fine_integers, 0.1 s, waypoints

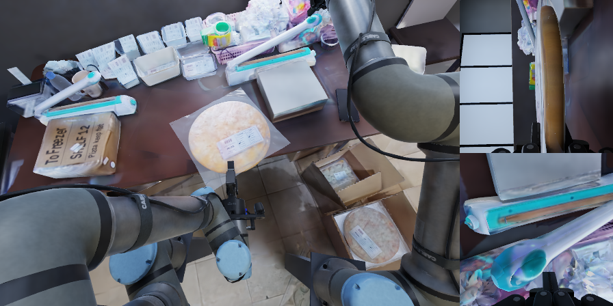R 890 -122 249, 20 43 -88, -29 88 37, 0. L 298 90 120, 98 21 -1, -2 0 -100, 20. Camera 82 0 759, 38 15 -92, 16 -98 -9
88990,-12232,24892,-3543,27917,6051,0,29830,9005,12048,-13096,10661,-10450,1981

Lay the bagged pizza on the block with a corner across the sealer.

88941,-12242,24914,-3550,27932,6069,0,30316,8494,12054,-13077,10690,-10465,2
